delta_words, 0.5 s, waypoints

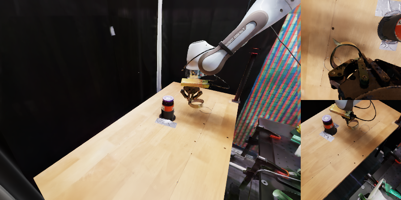R 244 393 656, 4 100 -1, -95 4 32, 4. Camera 477, 0 50 87, 100 1 0

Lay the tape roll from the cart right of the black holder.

R left 58 down 17 away 67 tipaway 1 ccw 4 tipleft 2 close 4
